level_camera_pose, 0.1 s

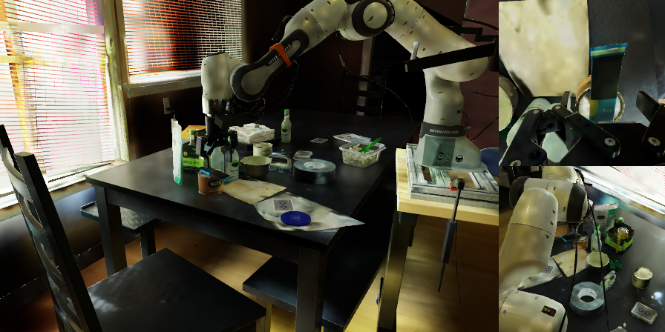R -100 375 1118, 0 100 -1, -74 0 -67, 88. Camera 478, 0 32 95, 100 0 0
R475594529500600499426500433088

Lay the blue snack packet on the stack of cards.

R474594530501600501426501433088
